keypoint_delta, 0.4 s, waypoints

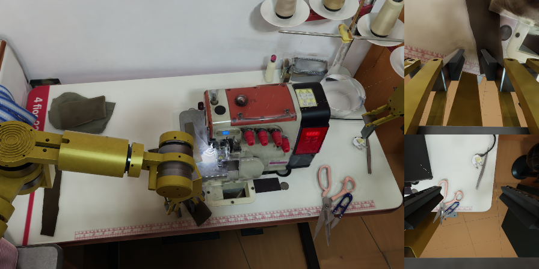R 462 814 476, 0 100 2, 99 0 11, 91. L -45 959 325, 1 100 1, 93 -1 38, 29. Camera 986, 0 86 50, 100 0 0

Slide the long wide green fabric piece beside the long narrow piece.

R500500500 L502501500505500503498500496
